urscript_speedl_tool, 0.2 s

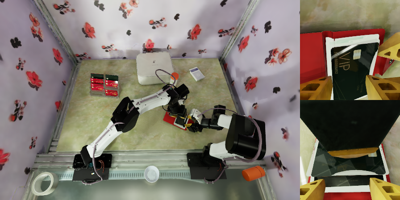R 230 828 331, -74 58 33, 42 2 91, 50. L 181 816 358, 41 90 -18, 84 -44 -32, 37. Camera 851, 0 86 50, 100 0 0

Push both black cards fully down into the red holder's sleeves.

speedl(in_tool([-0.010, -0.001, -0.011, 0.06, -0.07, -0.02]), a=5) # right
rq_move(95) # right
speedl(in_tool([-0.005, 0.002, 0.001, 0.00, 0.00, 0.00]), a=5) # left
rq_move(157) # left
